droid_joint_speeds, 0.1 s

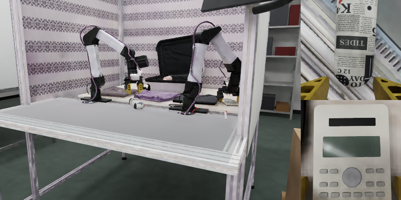R joints -45 99 50 -29 -29 -67, 279 -465 13, 45 22 -86, 44 -90 1, 93. L joints -74 83 50 -45 22 55, 5 25 71, -31 -28 -91, -71 70 3, 47. Camera -1213 -687 312, 88 44 -20, 45 -89 0

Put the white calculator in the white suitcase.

[-0.02, -0.01, -0.01, -0.01, 0.00, -0.02, 0.00, -0.05, 0.03, -0.01, 0.03, 0.00, 0.04, 0.49]
